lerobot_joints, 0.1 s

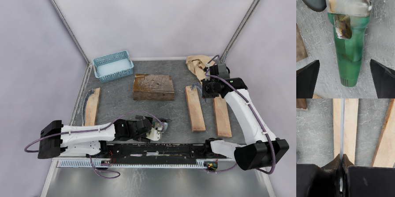R joints 7 71 70 -59 4 6, 273 -274 203, 51 1 -86, 2 -100 0, 3. L joints -74 68 38 -29 -16 34, 134 73 87, 40 -40 -83, -87 12 -48, 86. Camera -113 13 855, 49 3 -87, 1 -100 -3
{"right_j1.pos": 7.4, "right_j2.pos": 71.4, "right_j3.pos": 70.3, "right_j4.pos": -58.6, "right_j5.pos": 4.0, "right_j6.pos": 6.1, "right_grip.pos": 3, "left_j1.pos": -73.7, "left_j2.pos": 68.5, "left_j3.pos": 38.4, "left_j4.pos": -28.6, "left_j5.pos": -16.2, "left_j6.pos": 33.6, "left_grip.pos": 100}

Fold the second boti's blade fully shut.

{"right_j1.pos": 9.0, "right_j2.pos": 61.5, "right_j3.pos": 53.4, "right_j4.pos": -49.1, "right_j5.pos": 5.5, "right_j6.pos": 7.6, "right_grip.pos": 0, "left_j1.pos": -73.7, "left_j2.pos": 68.5, "left_j3.pos": 38.4, "left_j4.pos": -28.6, "left_j5.pos": -16.2, "left_j6.pos": 33.6, "left_grip.pos": 100}
